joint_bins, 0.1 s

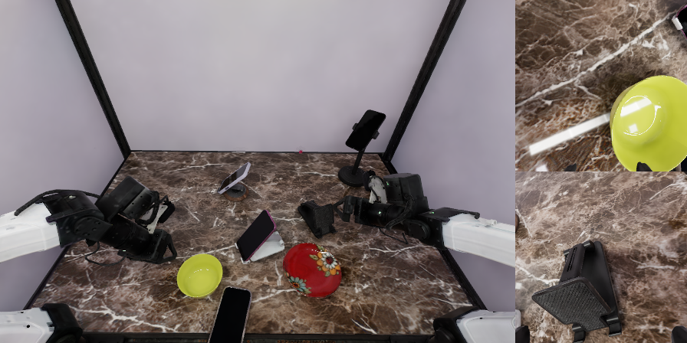R joints 23 69 34 -4 -6 23, 324 -265 115, 69 36 -63, 14 -92 -38, 95. L joints -40 64 46 -49 7 -27, 178 224 111, 21 -35 -91, -27 -92 29, 41. Camera -144 5 660, 76 0 -65, 0 -100 1

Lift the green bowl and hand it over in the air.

128 128 128 128 128 128 255 127 127 128 126 128 126 107
